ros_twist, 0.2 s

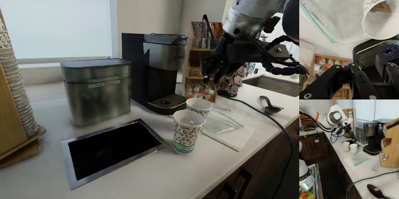R 524 36 192, 40 -24 -89, 48 88 -2, 35. Camera 257 490 321, 73 -54 -41, -57 -82 5

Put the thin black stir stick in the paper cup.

twist: {linear: {x: -0.021, y: -0.110, z: -0.007}, angular: {x: 0.05, y: 0.25, z: 0.43}}
gripper: {position: 0.018}
